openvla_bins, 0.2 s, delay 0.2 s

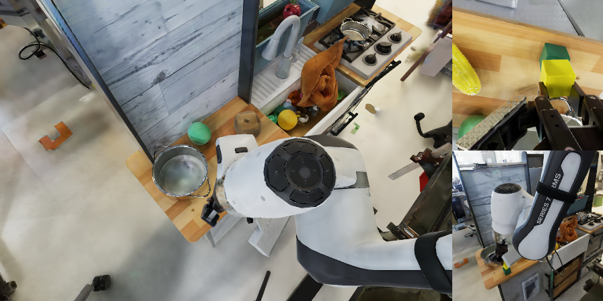R -22 104 556, -29 25 93, -55 75 -37, 29. Camera 616, 0 -45 -90

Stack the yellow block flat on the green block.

128 128 128 128 128 127 129
